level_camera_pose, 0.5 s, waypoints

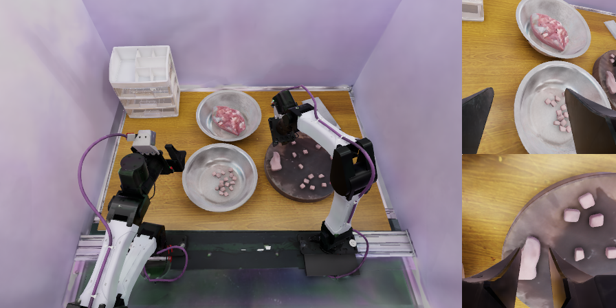R 192 863 551, -10 93 36, 98 3 20, 32. L -195 717 417, 24 25 94, 94 -30 -16, 86. Camera 965, 0 87 50, 100 0 0
R548716388490593536598503520032 L451679354524525594594470484086

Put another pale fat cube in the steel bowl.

R558724398498592540600500504032
